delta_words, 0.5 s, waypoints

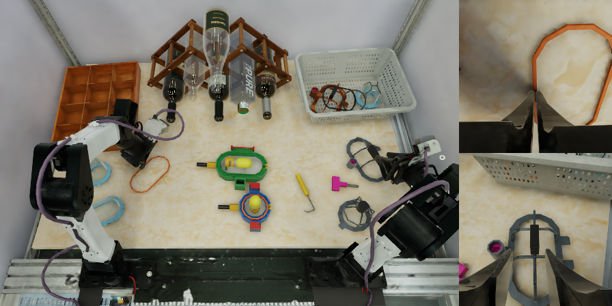R 410 860 457, -36 17 92, 93 8 35, 34. L -313 941 488, 18 96 20, 77 -1 -64, 3. Camera 957, -3 87 48, 100 4 0

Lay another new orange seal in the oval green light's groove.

R right 0 tipaway 0 close 1 L left 3 up 39 away 1 tipleft 1 close 3
